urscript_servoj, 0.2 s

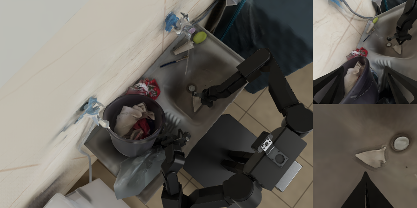R joints -71 33 111 -103 -102 -35 37, 378 -98 104, 6 26 -96, 48 -85 -20, 0. L joints 38 -46 -11 117 57 -42 -64, 418 186 437, 62 -63 -47, -76 -33 -56, 99. Camera 414 296 1615, 12 -13 -99, -75 -66 -1
servoj([-1.2378, 0.5796, 1.9324, -1.7933, -1.7846, -0.6133, 0.6396]) # right
rq_move(255) # right
servoj([0.6574, -0.8070, -0.1990, 2.0363, 0.9958, -0.7375, -1.1194]) # left
rq_move(2) # left

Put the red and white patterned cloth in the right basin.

servoj([-1.2444, 0.5832, 1.9295, -1.8015, -1.7858, -0.6165, 0.6412]) # right
servoj([0.6583, -0.8078, -0.1999, 2.0352, 0.9964, -0.7375, -1.1198]) # left
